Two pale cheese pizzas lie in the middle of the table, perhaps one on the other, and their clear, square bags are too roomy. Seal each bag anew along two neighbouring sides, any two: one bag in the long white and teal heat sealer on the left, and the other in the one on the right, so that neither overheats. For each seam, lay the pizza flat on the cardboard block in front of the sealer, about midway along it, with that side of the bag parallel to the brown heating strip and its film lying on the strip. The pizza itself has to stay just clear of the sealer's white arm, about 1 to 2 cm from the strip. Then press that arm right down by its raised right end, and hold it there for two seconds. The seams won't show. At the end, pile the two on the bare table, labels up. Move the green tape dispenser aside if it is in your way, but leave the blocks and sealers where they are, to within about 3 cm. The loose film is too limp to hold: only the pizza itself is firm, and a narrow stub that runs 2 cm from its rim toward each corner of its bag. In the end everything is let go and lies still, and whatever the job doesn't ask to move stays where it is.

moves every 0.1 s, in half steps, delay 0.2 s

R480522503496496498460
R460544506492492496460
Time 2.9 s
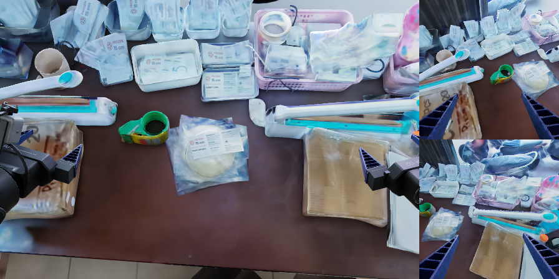C569 R575668313480557580597501524104e598671216 L417674317524561575595499470103e387673221

R448554507490488494460
R448552507492488494460e498500506
R448554507492490496472e498498506
R452556504490490494488
R452556504488490495500
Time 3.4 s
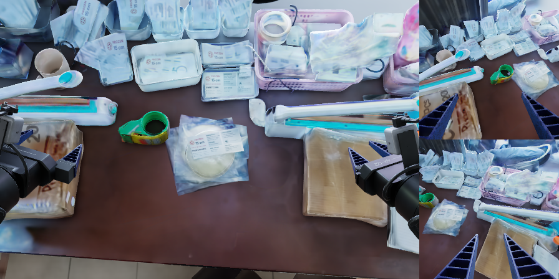C569 R564680314476563574595498532032e597673218 L417674317524561575595499470103e387673221

R450552506490490496500
R448554505490490496500
R448554507490488494500
R448554507490488494500
R450554506492490494500
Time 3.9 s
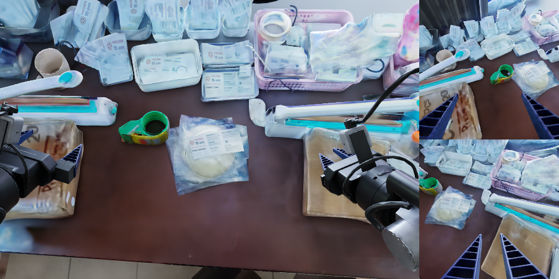C569 R553692315474570566592498539031e593674222 L417674317524561575595499470103e387673221

R450554504492490494500
R450554504490490496500
R450552506490490496500
R450552506490490494500
R448554507490488494500
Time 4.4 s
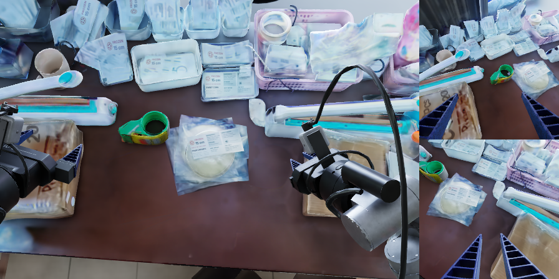C569 R540706317471576558588497547031e587677228 L417674317524561575595499470103e387673221

R450554506490488494500
R452554506490490494500
R450554506492490494500
R450554506492490494500
R452554504490490494500
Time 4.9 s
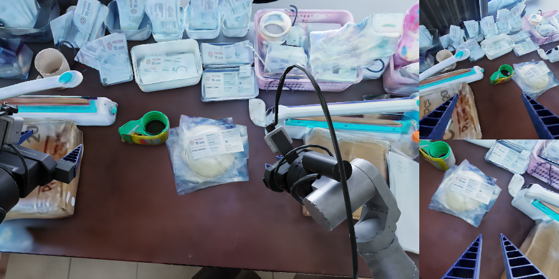C569 R528720319470582548583497556031e579678235 L417674317524561575595499470103e387673221

R452552506490490496500
R452552506490490494500
R456550506490492494500
R462542504492492496500
R472534503494494496500
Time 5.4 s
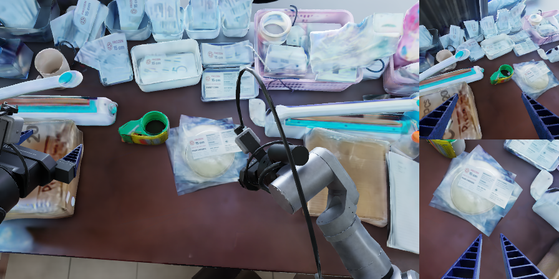C569 R516733320470587538578499563031e569679242 L417674317524561575595499470103e387673221

R484518503
R486514503498496498500
R486516503
R484516501498498498500
R488514501498498498500
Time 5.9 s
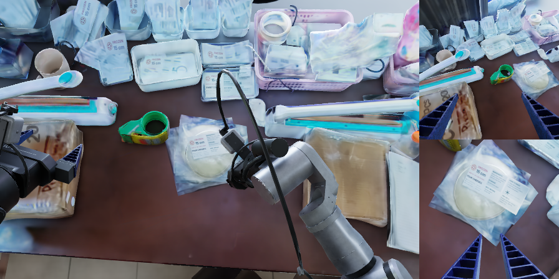C569 R510740321471589534575500566031e563678245 L417674317524561575595499470103e387673221

R488510501498496498500
R492510500
R490508502e501490512
R492508500498498500500e501488512
R496508502
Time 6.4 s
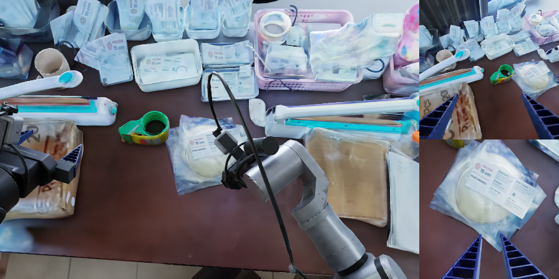C569 R507743321471590532574500568031e560678247 L417674317524561575595499470103e387673221

R496506502
R496504500
hold
hold
hold
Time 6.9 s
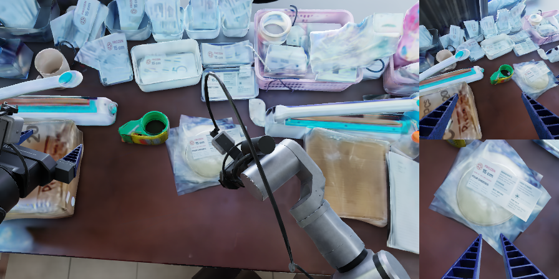C569 R506744322471591531573500568031e560677248 L417674317524561575595499470103e387673221

R502524498
R504550496
R506558492
R504550494
R500528498
R502512496498500498469
R500500500500500500469e504494506
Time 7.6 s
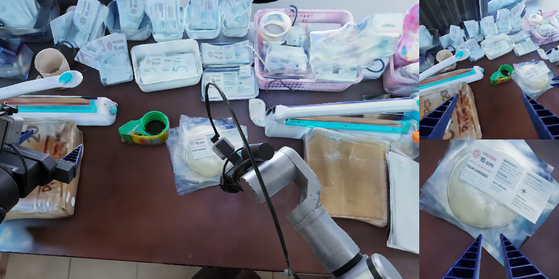C569 R506754321471590531573500568031e558678247 L417674317524561575595499470103e387673221

R498500500500500500483e506494506
R502500500500500500495
R500498500500500500495
R500498500500500500495
hold
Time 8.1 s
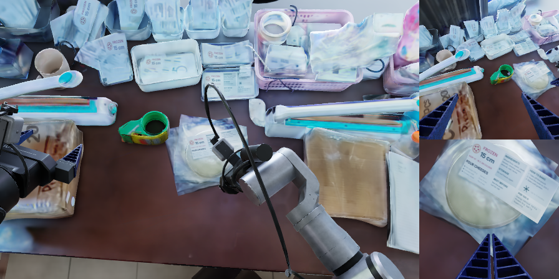C569 R506755321471591531573500569006e558678247 L417674317524561575595499470103e387673221

hold
R500464502
R500430502
R496444506
R496480504
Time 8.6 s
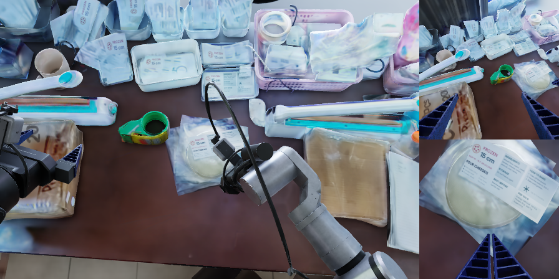C569 R507751320472591530573500568006e559677248 L417674317524561575595499470103e387673221

hold
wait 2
R526482497 L510510500498500500494
R550464496 L522520501496500500494
R556456499 L530524501496500500500
R552464495 L534528498494500502494
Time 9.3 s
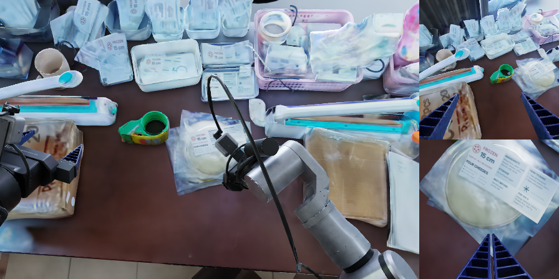C569 R510744320471591530573500569006e564675248 L418676318524562575596499471100e387673221

R556470495500502500495 L538532498492500502494e502498510
R564478495 L542534500492500502490e502498510
R564484495 L540534500494500502493
R566494493 L542534500494500502500
R566498493 L542536500492500502500
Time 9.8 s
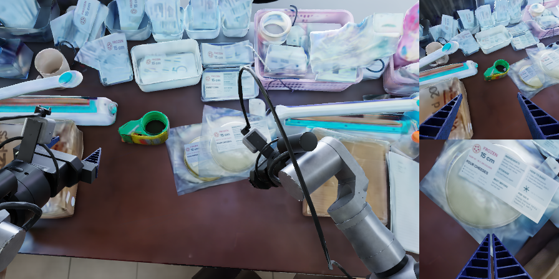C569 R525736319472591530574500568006e575673245 L426683318522566572596499472089e389674224

R566498495500502498495 L542536498492500502494
R566498495 L542536498492498502494
R564500495 L542536498492498500491e507498518
R568500495 L542534500492500500493e505496518
R568500495 L536536502494500504500
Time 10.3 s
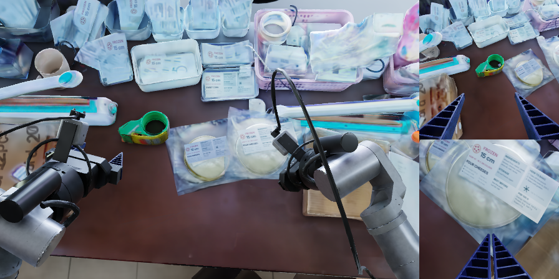C569 R542735318473591530574500567006e585671240 L437692318519571568596499474081e393677228

R570502495500504500495 L540536500494500502500
R568502495 L542538498492500500494
R568502493 L540536498492498502494
R568500495 L540536498492498502491e515498525
R570502495 L540536498492500502493e513496523
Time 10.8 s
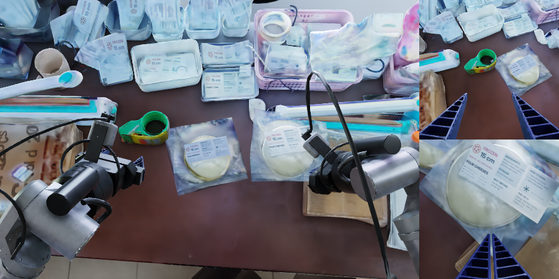C569 R559736316473591530575500567006e592668234 L446701318517575564597499475072e398678233

R570500495500502498495 L536534502492500502490
R570502493 L540536500492500502493
R568500495 L540536500492498502500
R570502495498504500496 L540536498492498502500
R570500495 L538536500492500502494e523500521
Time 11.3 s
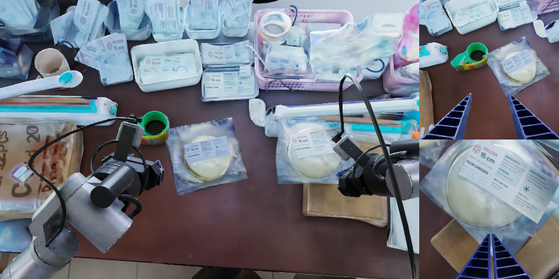C569 R576736314474592530575499567006e597665231 L456710318515579559597499476059e403679238

R570500495 L538536498492500502494e521498521
R559506513 L538536500494500502491
R548516530 L542536500494498502493
R519522529 L540536500492498500500
R505530518 L540534500492500500500
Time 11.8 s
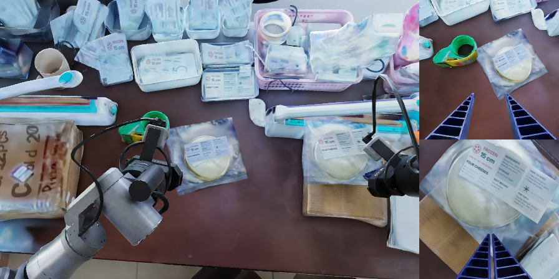C569 R592737315474592530575500566005e599662231 L466719318513583554597500477049e411680243

R498520506500502498525 L544540502492498502494
R498506502500502498525 L552546499490498502494
R498504496500498500518 L556550499490498502491e549496524
L550548502490498504494e545494524
L530530501494500504500
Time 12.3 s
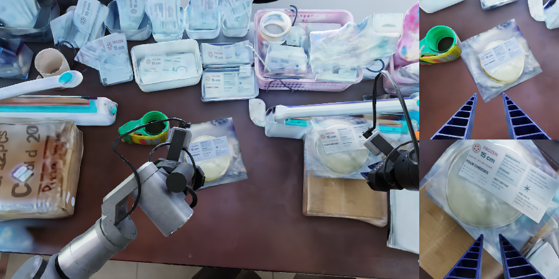C569 R594740318475592531576499565028e596662236 L477729318511587547598499479041e422682247

R500482500 L520518501496500502493
R500466500 L516516501498498500493
R500460502 L520514501
R500470500 L514512499498500500500
R500476500 L512510499e505488516
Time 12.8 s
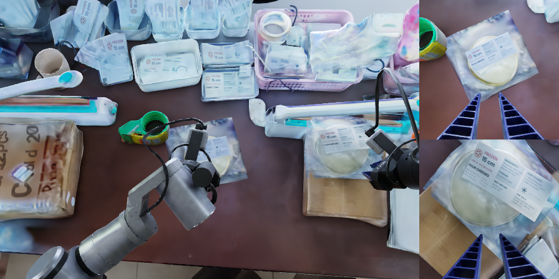C569 R594736318475592531576499565029e597661236 L484736318509590544598500480031e429681250

R500480500 L510508502e501486516
R498484500 L504506502498500502500
R498486500 L506506500
R498488500 L506506500
R500488500 L506506500
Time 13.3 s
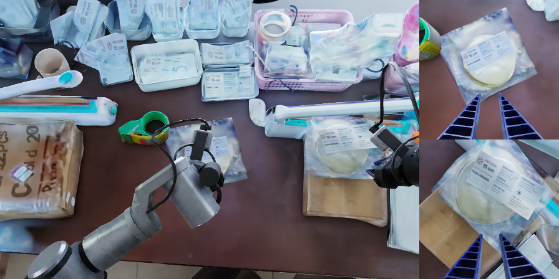C569 R594731318475592531576499565029e599659235 L487738318509590542598500480030e430679252

R500488500 L508504500
R500488502 L506502500e500490510
R498492502 Le496490510
R498496502
hold
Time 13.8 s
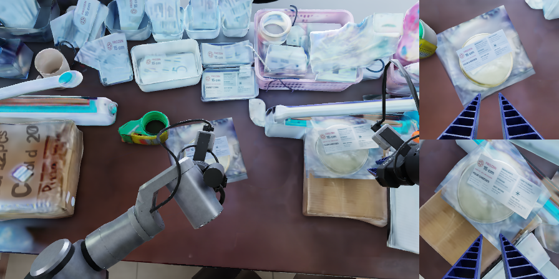C569 R594729318475592531576499565029e599658235 L488739318509590542598500480030e430679252

hold
L490512498498512500500
L480522497498526500500
L468528496500528502500
L472528495500530500500
L474528493500530500500
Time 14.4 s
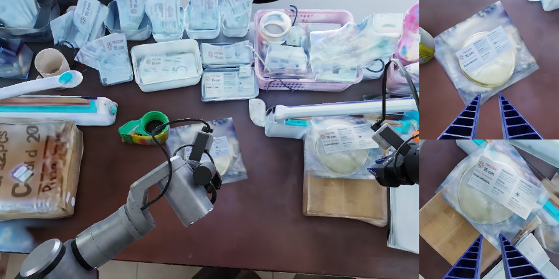C569 R594729318475592531576499565029e599658235 L485742318513591540595500468030e426678252

L470528495500528502500
L482544495500516502500
L492560498
L500562494
L498552496
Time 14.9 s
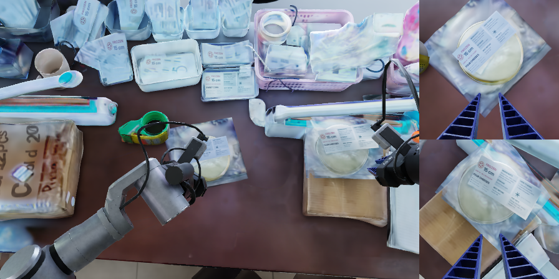C569 R594729318475592531576499565029e599658235 L480750317521590537586501449030e418678250

L498528498
L498510496498500500470
L502500498500502500470
L502500500500502500483
L500500500500500500495
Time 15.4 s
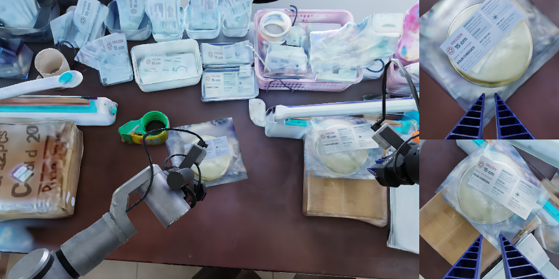C569 R594729318475592531576499565029e599658235 L480759317521591537586501449012e421680248

L500500500500500500495
L500500500500500500495
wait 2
L500466500
L500430500
L504442506
L504478506
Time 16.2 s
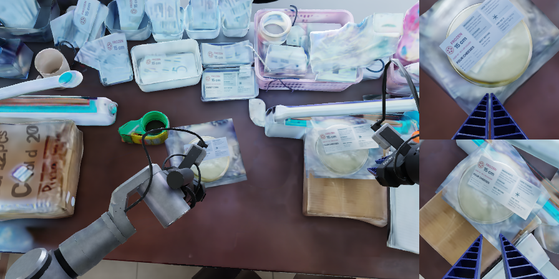C569 R594729318475592531576499565029e599658235 L479755316521591536586501449005e420679249

hold
hold
L494454496500486500495
L488408495500472502495
L472406503502468502495
L454430502502468502495
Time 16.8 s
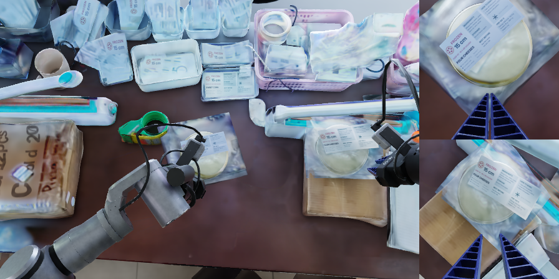C569 R594729318475592531576499565029e599658235 L478745315517591537590501455005e417678250

L434468501502470502495
L436488503502476502495
L430500501500476502495
L430498505502476502495
L428498506502476502495
